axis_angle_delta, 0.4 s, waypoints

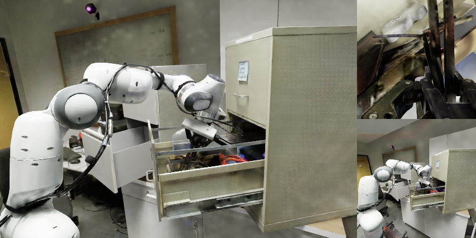R 616 -129 308, 17 38 -91, -15 92 36, 28. Camera -174 -568 662, 81 54 -24, 54 -84 -6

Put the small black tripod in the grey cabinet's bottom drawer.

position: -0.6 1.1 13.0; rotation: -0.92 -0.12 0.37 6.9; gripper: 0.0
